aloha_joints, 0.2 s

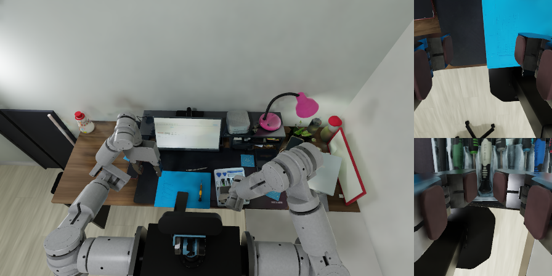R joints 42 114 113 111 140 -10 -114, 364 -163 26, 17 3 -99, 7 -100 -1, 31. L joints -150 -89 129 -110 -66 142 -77, 439 270 207, 0 0 -100, -13 -99 0, 93. Camera -104 -39 1334, 57 1 -82, 3 -100 1
[-2.611, -1.556, 2.257, -1.917, -1.155, 2.482, -1.344, 0.92, 0.739, 1.986, 1.977, 1.946, 2.443, -0.171, -1.995, 0.30]

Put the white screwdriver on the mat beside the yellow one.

[-2.611, -1.556, 2.257, -1.917, -1.155, 2.482, -1.344, 0.95, 0.737, 1.995, 1.972, 1.945, 2.445, -0.168, -1.992, 0.29]
